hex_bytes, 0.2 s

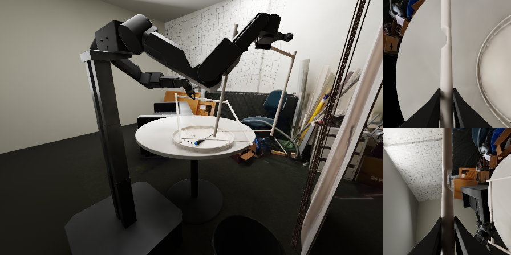R 343 -171 815, 24 10 97, -14 99 -7, 16. L 19 147 1232, 41 81 41, 16 38 -91, 16. Camera 409, 0 31 95, 100 0 0

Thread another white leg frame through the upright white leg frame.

800800800800800800FFF9F566C7BB86885C95BFFF
